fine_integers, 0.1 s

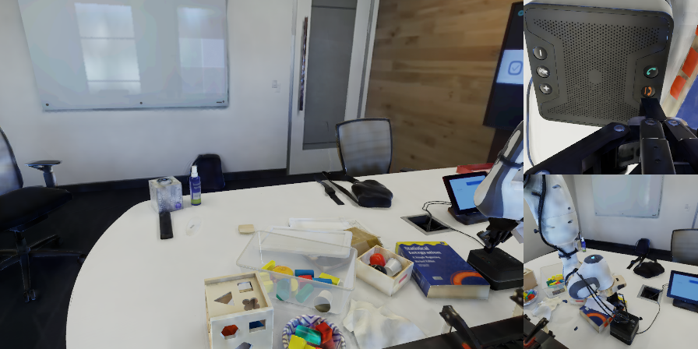R 445 -336 113, 23 -16 -96, 8 99 -15, 0. Camera -152 610 667, 89 -28 -35, -29 -96 2
44523,-33647,11300,850,28960,-2310,28

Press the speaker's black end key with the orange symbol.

45297,-34400,10814,1140,28937,-2499,30
